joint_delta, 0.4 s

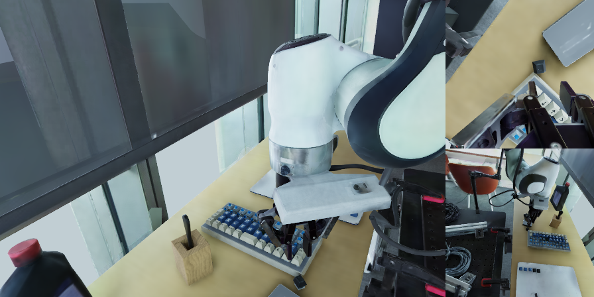R joints 21 27 2 -131 -3 158 73, 477 206 82, -1 0 -100, 74 68 -1, 32. Camera 352 557 450, 56 -72 -41, -81 -57 -9

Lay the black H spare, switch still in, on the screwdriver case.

R513518490480501543526501
